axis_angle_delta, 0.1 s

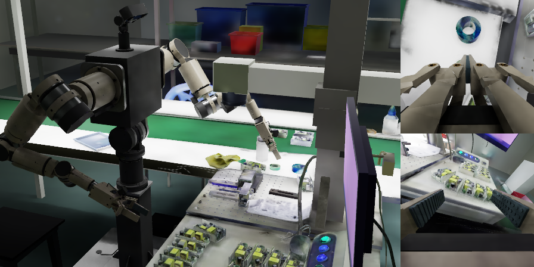R 286 -453 77, 93 -1 -38, 10 -95 29, 76. L 576 266 44, 47 11 -88, 24 -97 0, 0. Camera 898 -1615 833, -32 88 -34, 94 34 0

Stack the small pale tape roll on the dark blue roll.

left position: -0.2 0.2 -0.4; rotation: 0.00 0.10 0.99 4.5; gripper: 4.1
